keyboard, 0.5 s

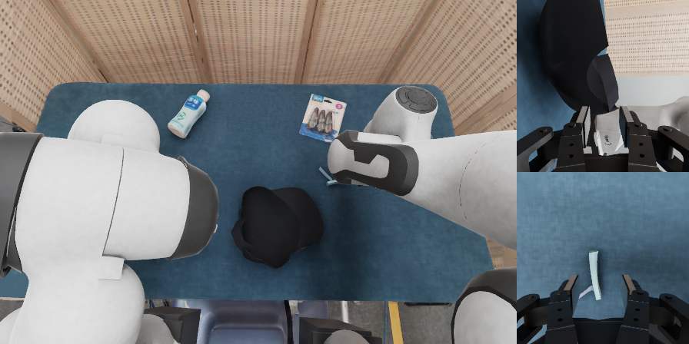R 274 735 304, 0 100 0, 5 0 -100, 40. L -117 723 147, 94 18 -28, 16 -98 -9, 29. Camera 843, 1 92 38, 100 -1 0

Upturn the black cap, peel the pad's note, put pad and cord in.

R> f3 w1 L> a1 w1
